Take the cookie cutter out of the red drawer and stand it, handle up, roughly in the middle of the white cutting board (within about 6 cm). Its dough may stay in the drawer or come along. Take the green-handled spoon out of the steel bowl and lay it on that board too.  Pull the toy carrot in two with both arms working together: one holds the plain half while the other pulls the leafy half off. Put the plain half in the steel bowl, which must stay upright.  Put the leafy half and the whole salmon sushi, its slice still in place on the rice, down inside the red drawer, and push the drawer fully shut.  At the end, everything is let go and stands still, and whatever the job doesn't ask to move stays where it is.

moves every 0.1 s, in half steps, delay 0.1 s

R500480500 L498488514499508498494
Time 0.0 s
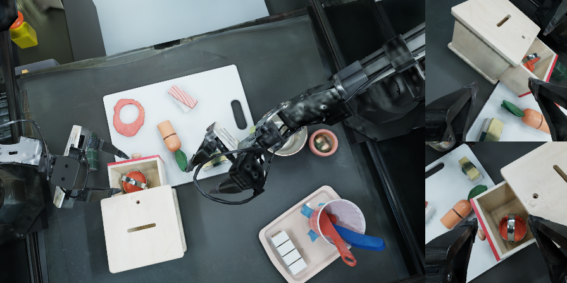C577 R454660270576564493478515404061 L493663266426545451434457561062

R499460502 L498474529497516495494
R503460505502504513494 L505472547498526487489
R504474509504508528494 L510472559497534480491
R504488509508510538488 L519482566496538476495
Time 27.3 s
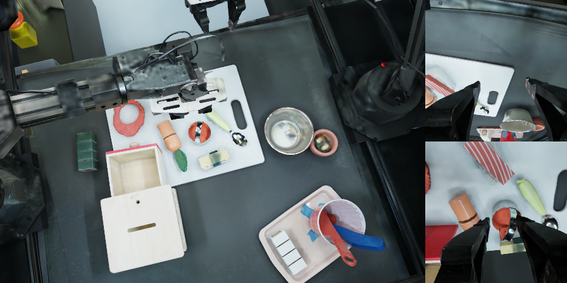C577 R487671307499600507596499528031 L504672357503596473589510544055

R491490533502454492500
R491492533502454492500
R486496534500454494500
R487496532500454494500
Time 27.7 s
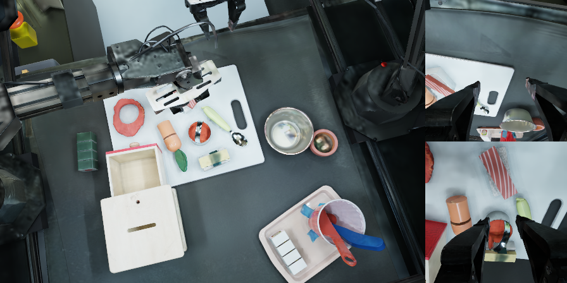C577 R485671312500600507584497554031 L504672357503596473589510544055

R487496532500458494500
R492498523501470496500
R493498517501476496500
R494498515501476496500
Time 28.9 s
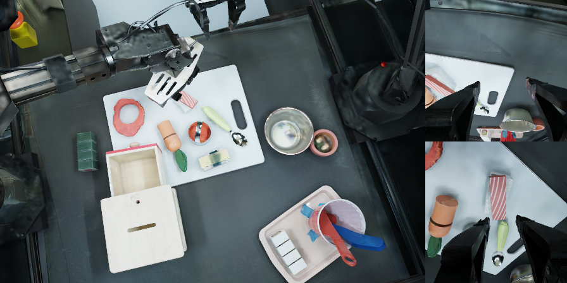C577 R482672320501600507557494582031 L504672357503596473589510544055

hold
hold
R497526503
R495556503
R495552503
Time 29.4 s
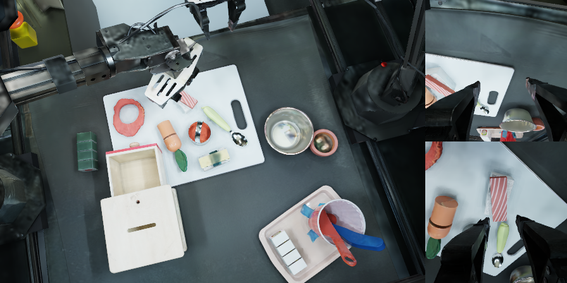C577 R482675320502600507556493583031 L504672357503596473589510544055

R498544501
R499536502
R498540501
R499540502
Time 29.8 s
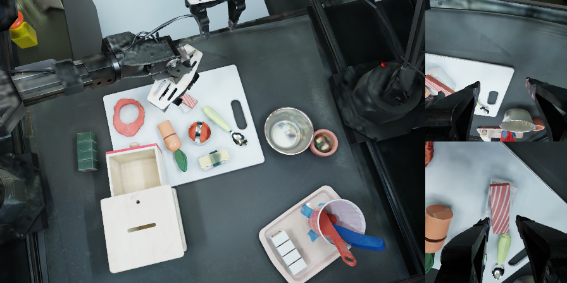C577 R482682321502600507556493583031 L504672357503596473589510544055

R498528501
R498516499
R496508499
R498506499
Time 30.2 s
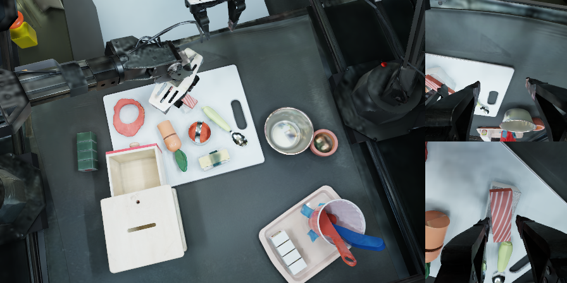C577 R482685321502600507556493583031 L504672357503596473589510544055

R498506501
R498506499
R498504499499500502494
R500502500499500502494
R500500500500500500488
R502498501500500500488
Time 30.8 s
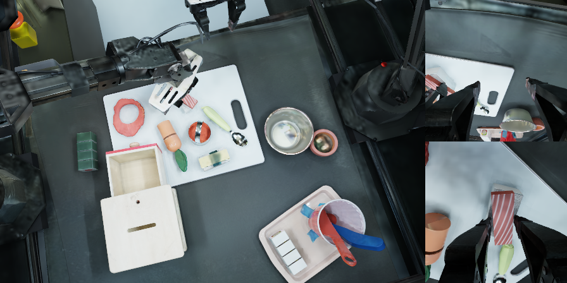C577 R481686321501600507556494583024 L504672357503596473589510544055

R504498501500500500488
R502498501500500500494
R502498501500500500494
R502500501501500498494
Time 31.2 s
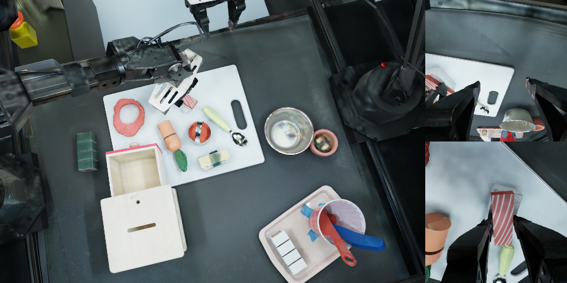C577 R481686321500600506556494583024 L504672357503596473589510544055

R502498501501500498504
R502488501
R500480500
R500452500
R502422501
R506420502
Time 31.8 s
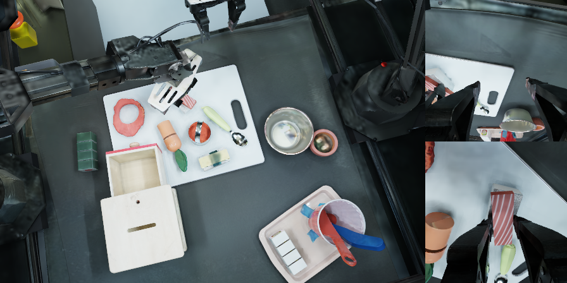C577 R480682320499600505556496583024 L504672357503596473589510544055

R505410497504508493500 L494502490
R500406492504514493500 L488502482
R501402490505516491500 L488502478
R496410472505520491500 L473502457
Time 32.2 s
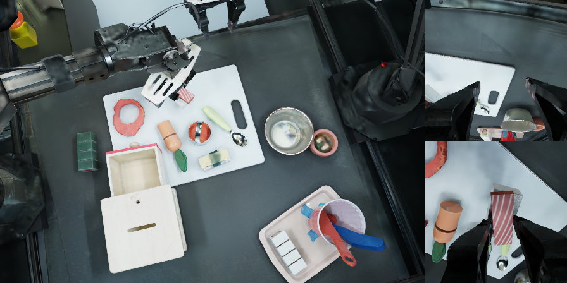C577 R480670320500600506560495580024 L504672356503596473589510544055

R490420456505524489500 L461504439
R483430443505526491500 L452504426
R478454429505526491500 L451504424
R473472420504524493500 L450502426
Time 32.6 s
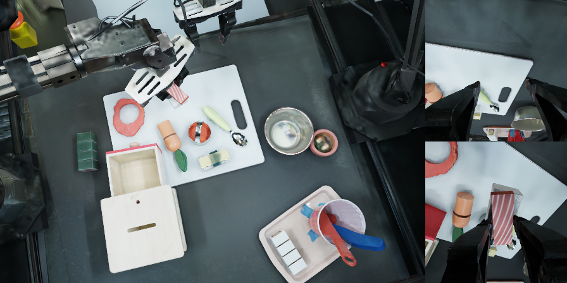C577 R477659313506600508569490572024 L497673345503596473589509544055

R471484419504524493500 L452504428
R469488418504524493500 L452502428
R468490416504524493500 L452502426
R467492418504524495500 L452500428
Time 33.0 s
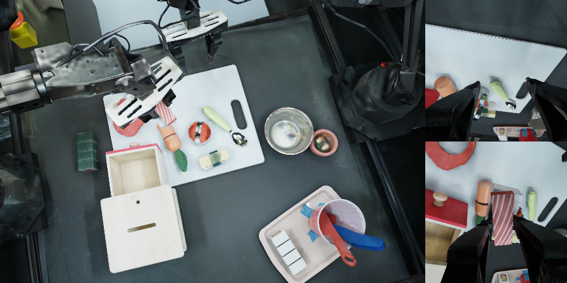C577 R471657300511599509577486562024 L489674333503596473589509544055

R467492418504524495500 L452502426
R467494418504524495500 L452500426
R466496422504524495500 L454502427
R469498427504522495500 L457500432
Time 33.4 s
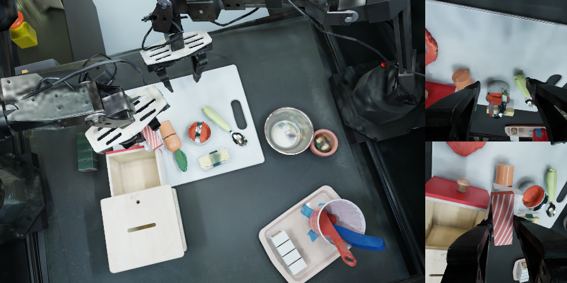C577 R465656287515598509584483552024 L481675321503596473589509544055

R472500438503518497500 L464500442
R477502448502516499500 L469498454
R481502457502514499500 L475498462
R485504465502512499500 L480498467
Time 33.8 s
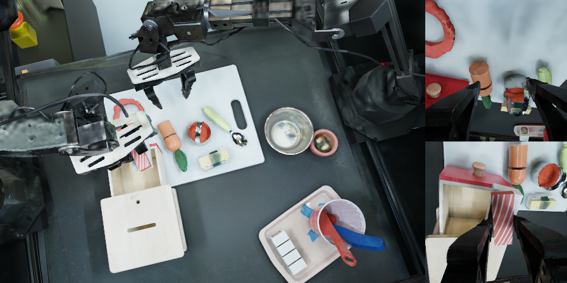C577 R461655278518598509588480544024 L476675312503596473589509544055

R487504471502510499500 L482496474
R488504476502506501500 L487496480
R490506478502506501500 L489496480
R491506481502506501500 L489494480
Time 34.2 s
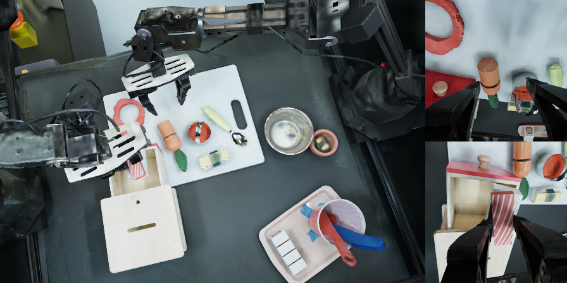C577 R460655275519598509589479541024 L473676309503596473589509544055

R491506481500506500500 L489494480
R491506481500506500500 L490496478
R492506483 L492496483
R495506488 L495496488
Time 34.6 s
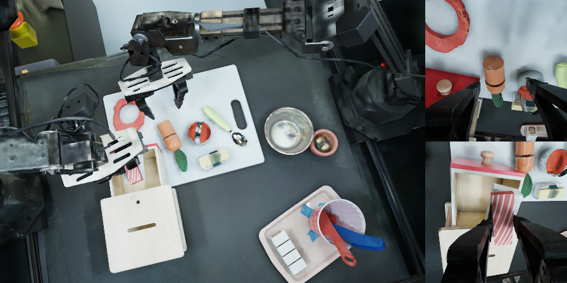C577 R459655273520598509589478539024 L472676307503596473589509544055

R496508491 L496494493
R496508493 L496494493
R498506493 L498494493
R498506493 L500496494
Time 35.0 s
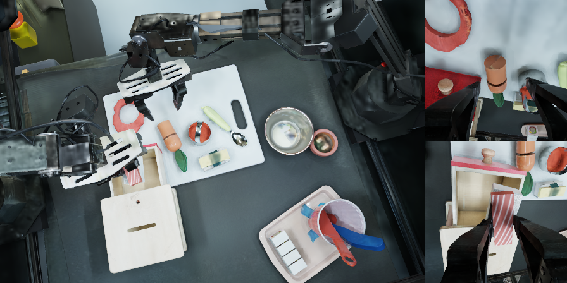C577 R458655272520598509590478539024 L472676306503596473589509544055

R497506495 L499496496
R499504498 L499496498
L501496498
L499496498
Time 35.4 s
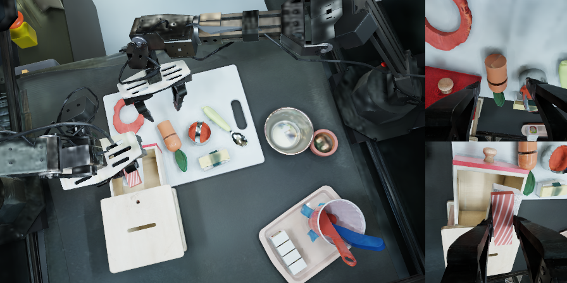C577 R458655272519598509590479538024 L472676306503596473589509544055

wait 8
L500518485499498502500
L499534475499496502500
L503544468
L508542473
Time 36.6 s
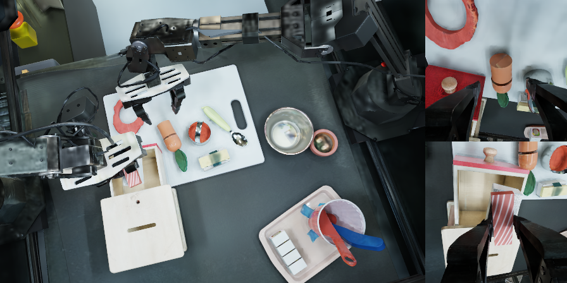C577 R458655272520598509590479538024 L470677302500596473589512545055

L511548484502496494500
L510550493502498494500
L512548495500500494500
L511544497
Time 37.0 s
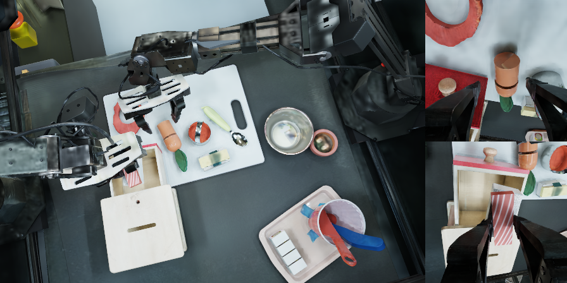C577 R458655272519598509590479538024 L470681300500596473588512545055

L513540498500500494500
L514538496500498494500
L514538496
L514540494500498494500
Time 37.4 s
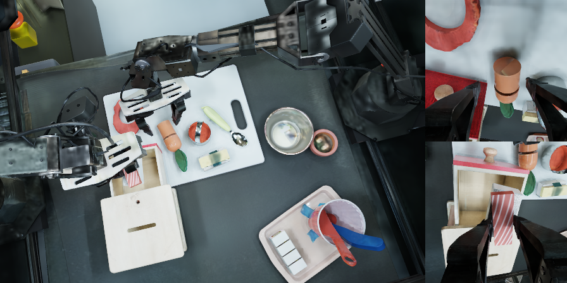C577 R458655272519598509590479538024 L470684299501596473588512545055

L513534498
L513530499
L512524501
L512524503
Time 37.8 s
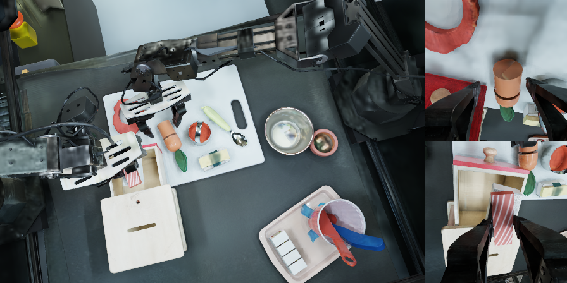C577 R458655272519598509590479538024 L470686299501596473589512545055

L513522499
L512524501
L508518500
L504510501501500498494
L504506501500500500494
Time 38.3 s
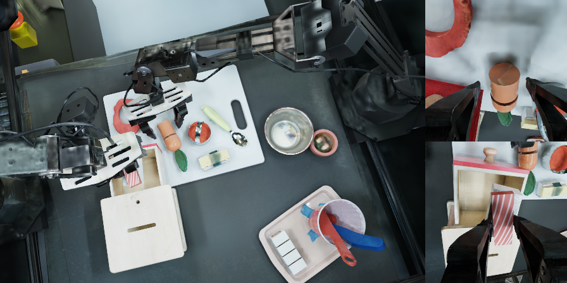C577 R458655272519598509590479538024 L472688299503596473588510546054

L502502501500500500488
L502498501500500500488
L500498500500500500488
L498496499500500500488
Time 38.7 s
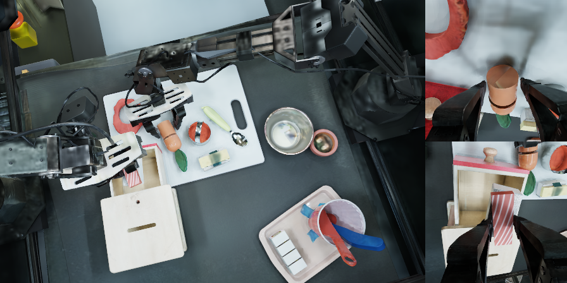C577 R458655272519598509590479538024 L472689299503596473588510546037

L500498500500500500488
L498498501499500502488
L498498501499500502494
L500498500500500500494
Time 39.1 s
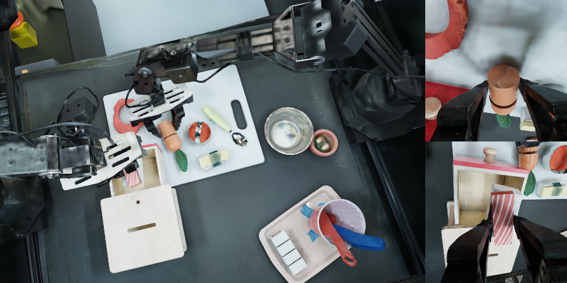C577 R458655272519598509590479538024 L472689298503596473588510546035

L499498502500500500494
L498496501502500501504
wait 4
L498496499
hold
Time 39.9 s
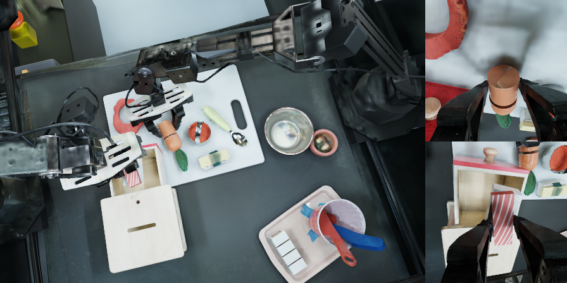C577 R458655272519598509590479538024 L472689299503596473588510546035

L498498499
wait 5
R502508499
R502518501
R504546499 L498480499
R506572502 L498462499
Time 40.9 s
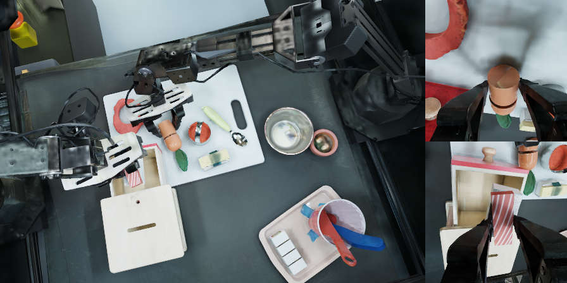C577 R459658272520597509590478538024 L472689299504596474588509546035

R506572502 L499456498
R506574502 L500436500498506499500
R506580502 L502416501497510495500
R506574502 L502418501497510495500
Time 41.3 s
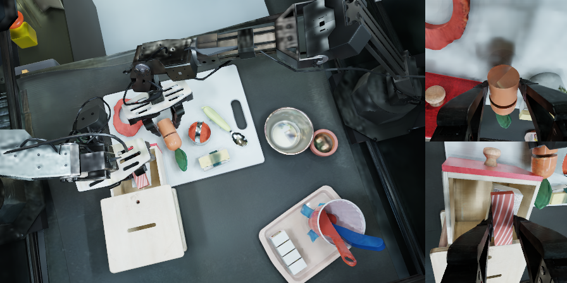C577 R460670272520598509590478538024 L473681298506596473590507543035

R504562501 L512430501497518489500
R502556501 L525444501497528480500
R502548501 L535452500496532476500
R502542501 L544458500494534476500
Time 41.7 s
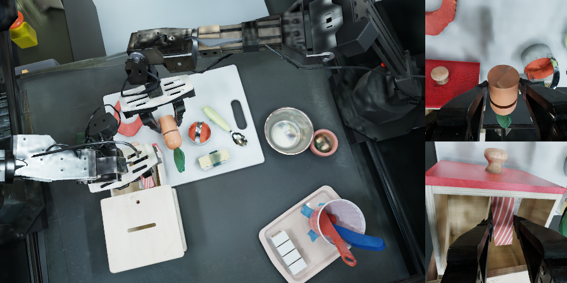C577 R461680272520597509590478538024 L476672297512595471595497530035

R502526501 L550464500495534474500
R498516501 L556470501495536474500
R496508499 L556472501496536472500
R494506498 L556474501494536471500
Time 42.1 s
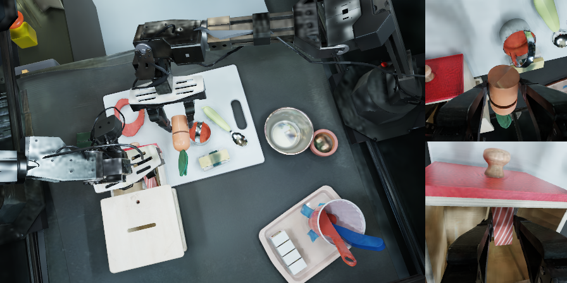C577 R462682272520597509590478538024 L484667295520592465598483510036

R494506498499502502514 L558476502494536471500
R494506500499500502511 L558474502494536471500
R492474498499500502507 L551476502495532474500
R490444497 L546482500494528476500
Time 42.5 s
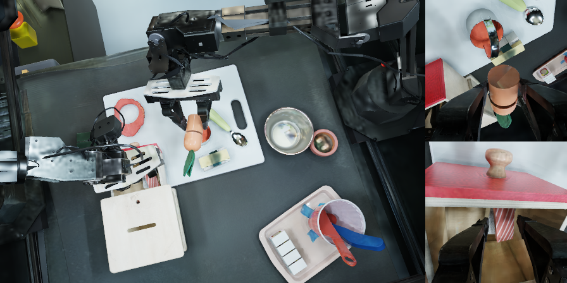C577 R461682272519598509590479538034 L492662294526587458594467490036

R492430498 L536488504495520482500
R500418500 L521494506497512489500
R502410499 L512498508498506493500
R505406497 L509502507499504496500
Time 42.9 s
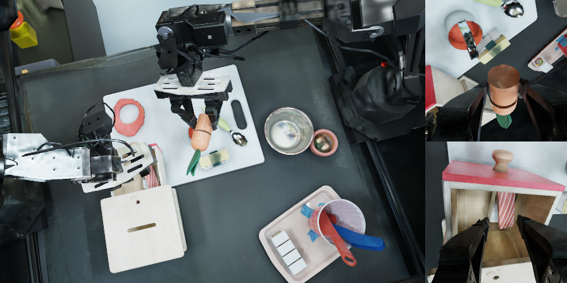C577 R459671272517598509590481538034 L496660294528585455591461484036

R520416495506512502510 L509502507499504496500
R537426494510524509510 L506502508
R554436492515532515506 L506502508
R562444495515536519500 L507502506
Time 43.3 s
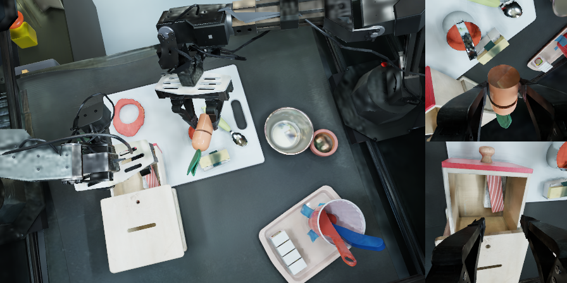C577 R463660271513598511595484527043 L496661294529584455590460483036

R566446494517538519500 L503502505
R566448496517536519500
R566446494517536519500
R566446494515536519500
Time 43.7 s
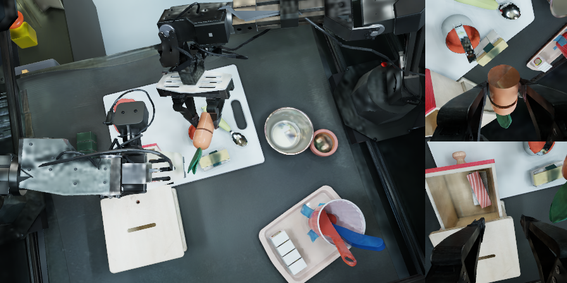C577 R473652269503598519600496504043 L497661295529584454590459483036

R566444494515536519500
R564444495517536519500
R563444497517536519500
R557448496516532517500
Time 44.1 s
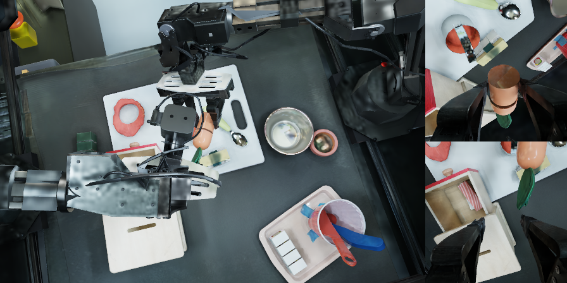C577 R484645268494596528597512481043 L497661295529584454590459483036

R542460499512522510500
R528480510507514504500
R524494519506510502500
R522498525506508502500
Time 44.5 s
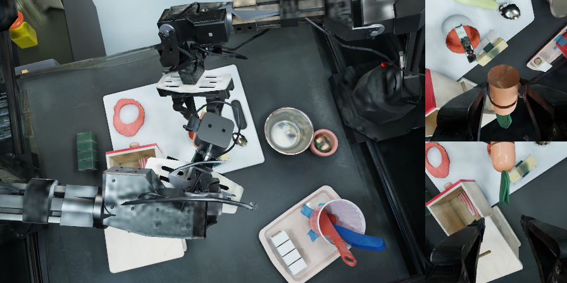C577 R490644267491594533593520470043 L497661295529584454590459483036

R516494523
R510492524
R507492521
R506494523
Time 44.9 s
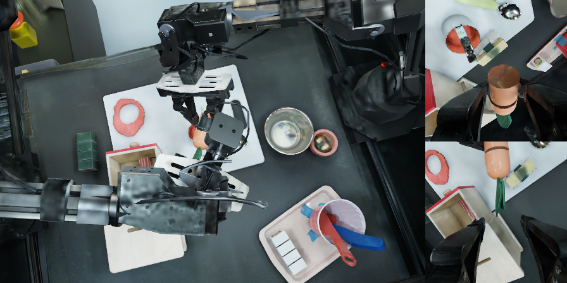C577 R492646269490593535592522468043 L497661295529584454590459483036

R504498522
R500502523
R498504522
R499500516
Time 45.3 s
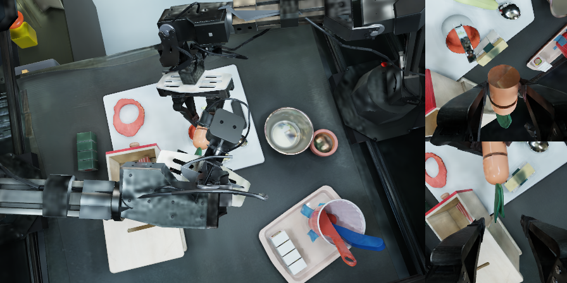C577 R492648271491593535592521468043 L497661295529584454590459483036

R498492514
R499488512
R499490512
R499490512
R499488510
R500488508
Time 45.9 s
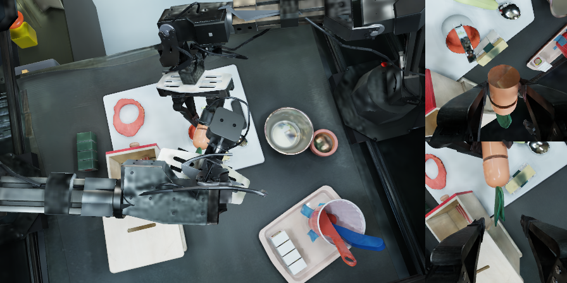C577 R492648272491593535592521468043 L497661295529584454590459483036

R498490508
R499490502
R500490500
R500492500
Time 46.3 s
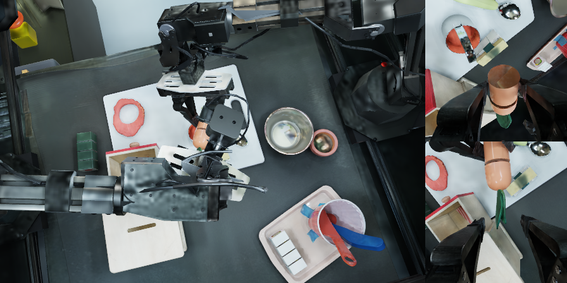C577 R492648273491593535593521469043 L497661295529584454590459483036

R500492500
R500494500
R500496500
hold
hold
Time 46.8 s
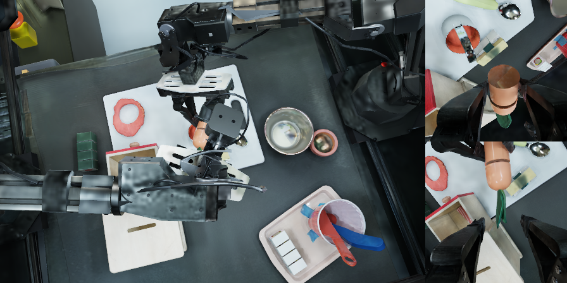C577 R492647273492593535593520469043 L497661295529584454590459483036

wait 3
R500520506 L500500500500500500490
R498540514500496500500
R499548518
R496548520
R496546515
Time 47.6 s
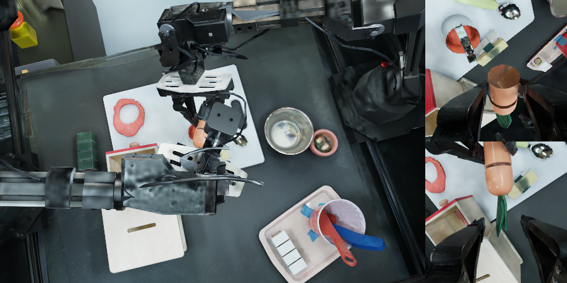C577 R492653276492593535593520469043 L497661295529584454590459483035

R496544515
R498532508
R499520504
R499514502
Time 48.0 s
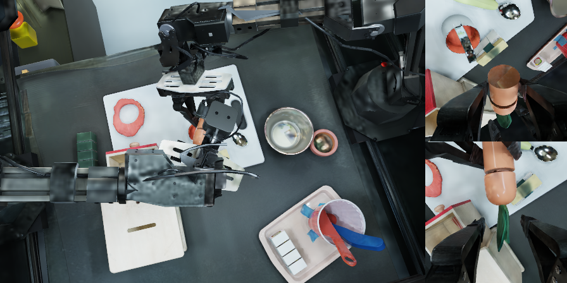C577 R492657277492593535593519469043 L497661295529584454590459483035

R498512499
R498512499
R498512499
R500510500501500502460
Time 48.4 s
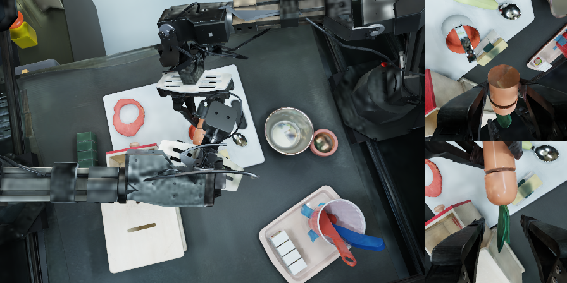C577 R491657277492593535593519470043 L497661295529584454590459483035

R500510500499500502460
R500508500499500502470
R500506500499500502486
R499506498499500502487
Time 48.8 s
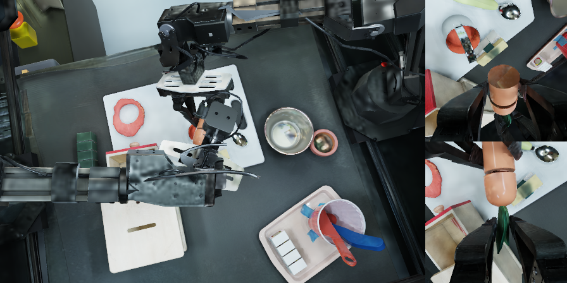C577 R491658278492593535593519470014 L497661295529584454590459483035

R499504498499500502487
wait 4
R497498489 L503500505
R494496477 L504502509
R492494471 L506502514
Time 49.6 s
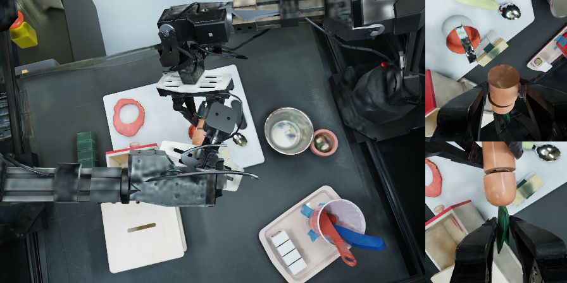C577 R491658277491593535593520470014 L497661295529584454590459483035

R490490462 L507504521
R487490457 L509506527
R485486452 L512508532
R474480447488496499490 L527512537506506502490
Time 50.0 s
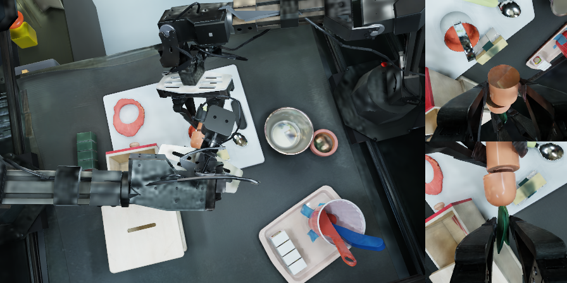C577 R490659276490593536594521472014 L497661294529583453590460484035

R463478446480488498490 L541514539511514505490
R458470471474478497490 L558512523514520510490
R452472493470470496490 L571516508515522513490
R448472502468466495490 L579520502517524515490
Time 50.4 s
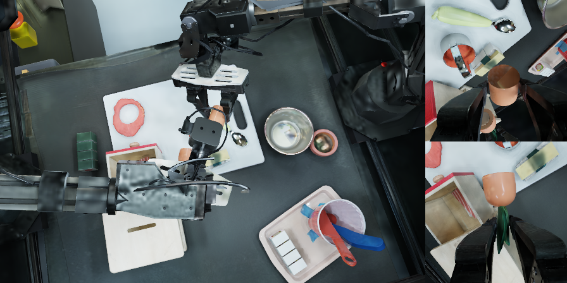C577 R483658268485597520596520479014 L506663299520587456589465472035

R446472501468466497490 L583524501517524513490
R447474497468468497490 L584524499517524513490
R447476495468468497490 L584528497517522513490
R447476495468466497490 L584528499517522513490
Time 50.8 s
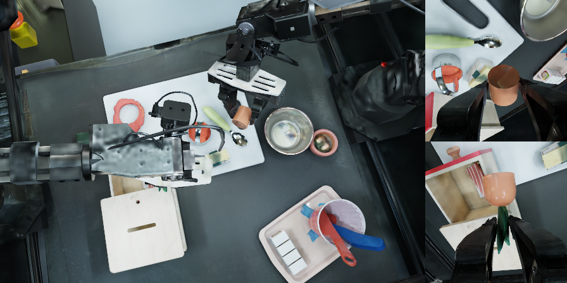C577 R474656268482598497598518495014 L519664299505592462586477455035

R447478495468466497490 L584530499518522511490
R447478495468466497490 L584532499518522511490
R454480495470470498490 L579532500516520509490
R466484496478478498490 L558526500513512506490
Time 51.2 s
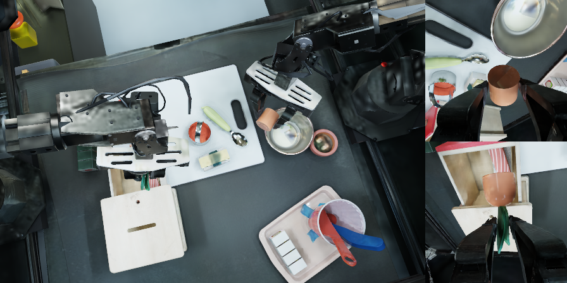C577 R465653268484595475598519510013 L533667299492595471579489440035

R472486496482482497490 L549526502512510503490
R474486495484484498490 L543526504510510503490
R478488498486484498490 L541526501510508503490
R480490496488486497490 L535524502508504500490
